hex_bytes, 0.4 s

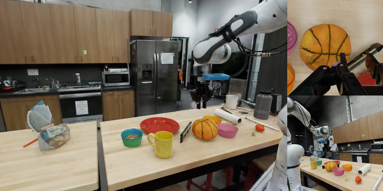R 308 254 761, 2 99 -14, -93 -4 -36, 36. Camera 451, 0 24 97, 100 1 0

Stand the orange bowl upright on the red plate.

4C05289D8963751990966
